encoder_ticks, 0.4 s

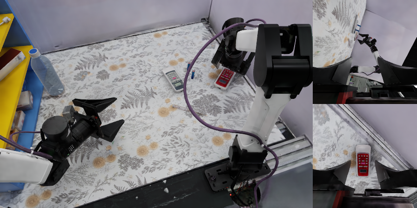R joints -19 104 64 -19 17 27, 376 -470 45, 37 -44 -82, -77 -64 -1, 84. L joints -39 92 17 64 13 -106, 257 12 132, 62 -77 -17, 35 8 94, 83. Camera -137 3 702, 55 -17 -82, -31 -95 0
1830,3234,2780,1832,2241,2354,84,1606,3092,2247,2780,2192,837,83

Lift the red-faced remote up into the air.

1829,3271,2765,1870,2237,2351,84,1606,3092,2247,2780,2192,837,84
